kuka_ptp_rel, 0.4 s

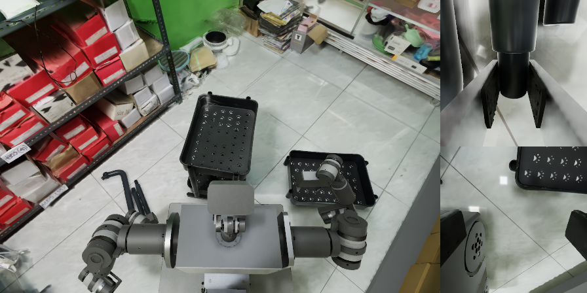R joints 136 -68 61 115 57 -136 -126, 298 -400 328, 1 2 -100, 4 -100 -2, 86. L joints -53 -67 112 -119 -4 77 -60, 152 446 28, -1 0 -100, 49 -87 0, 21. Camera -131 18 1430, 52 1 -86, 2 -100 0

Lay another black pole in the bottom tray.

L: PTP_REL {A1 -11.82, A2 -3.26, A3 -6.50, A4 -1.30, A5 -12.51, A6 11.18, A7 9.48}
L: GRIP(7.0)
